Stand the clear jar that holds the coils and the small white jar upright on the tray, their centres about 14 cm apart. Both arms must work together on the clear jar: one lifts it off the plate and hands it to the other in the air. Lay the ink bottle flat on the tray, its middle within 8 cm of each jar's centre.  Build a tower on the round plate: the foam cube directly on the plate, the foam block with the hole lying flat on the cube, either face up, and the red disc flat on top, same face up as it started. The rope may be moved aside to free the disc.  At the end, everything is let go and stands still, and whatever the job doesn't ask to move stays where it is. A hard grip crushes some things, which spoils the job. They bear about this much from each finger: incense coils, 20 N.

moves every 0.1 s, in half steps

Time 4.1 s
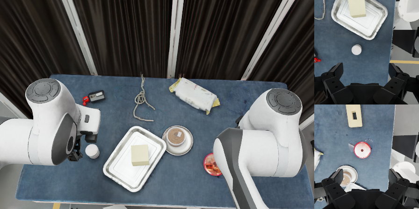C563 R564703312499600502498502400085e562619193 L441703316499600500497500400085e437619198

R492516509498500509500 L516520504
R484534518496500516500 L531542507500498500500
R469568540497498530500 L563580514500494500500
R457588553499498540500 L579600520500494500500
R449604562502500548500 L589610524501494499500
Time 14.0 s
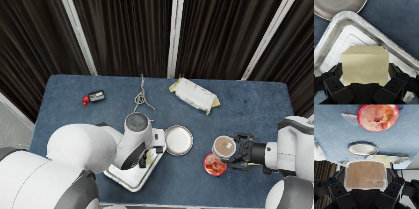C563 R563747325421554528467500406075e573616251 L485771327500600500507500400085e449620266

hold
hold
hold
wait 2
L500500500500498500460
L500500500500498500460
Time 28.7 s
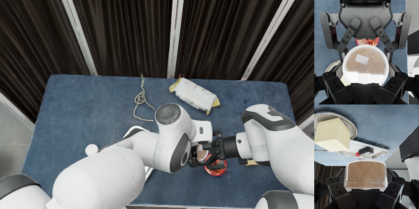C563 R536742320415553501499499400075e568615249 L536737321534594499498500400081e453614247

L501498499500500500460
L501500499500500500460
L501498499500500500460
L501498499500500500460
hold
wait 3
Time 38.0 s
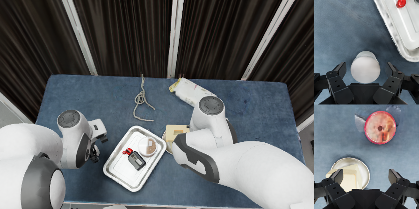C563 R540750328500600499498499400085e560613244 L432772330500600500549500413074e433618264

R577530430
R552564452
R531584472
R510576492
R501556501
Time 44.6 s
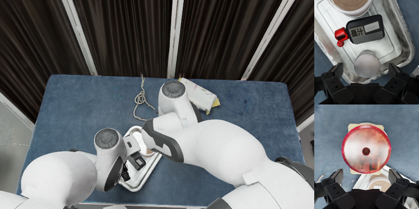C563 R512750345500600500499500400085e548619258 L464765313500600500549500413085e446613246

R515478498 L501400496
R521504500 L501416496
R507504501 L500442497
R496500502 L500482497
L500494500
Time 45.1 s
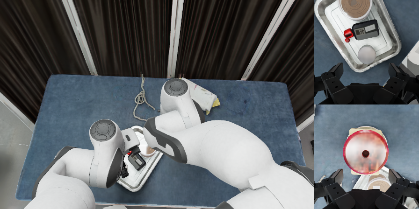C563 R514749345500600500499500400085e549618256 L464750312500600500549500413085e447613224

hold
hold
hold
hold
hold
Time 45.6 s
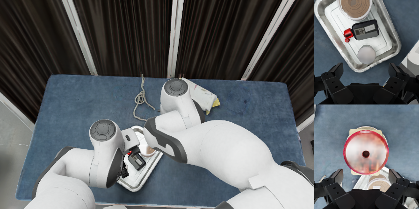C563 R514749345500600500499500400085e549618256 L464750312500600500549500413085e447613224

hold
hold
hold
hold
hold
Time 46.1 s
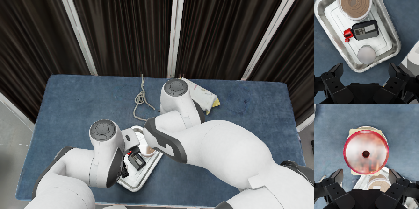C563 R514749345500600500499500400085e549618256 L464750312500600500549500413085e447613224

hold
hold
hold
hold
hold
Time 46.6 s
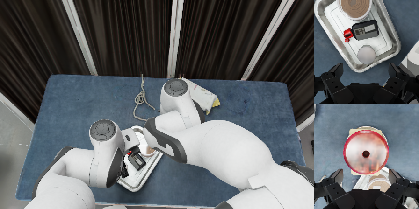C563 R514749345500600500499500400085e549618256 L464750312500600500549500413085e447613224

done
